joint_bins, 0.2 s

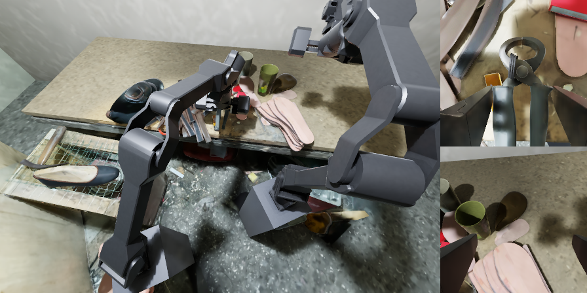R joints -35 71 74 -44 1 1, 288 -439 280, 61 -46 -65, -60 -80 0, 85. L joints -50 135 119 -52 -9 -19, 368 -173 71, 36 -18 -92, -49 -87 -2, 49. Camera -54 6 555, 48 -19 -86, -37 -93 0

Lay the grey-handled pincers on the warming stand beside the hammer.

128 128 128 128 128 128 254 143 105 93 140 132 138 20
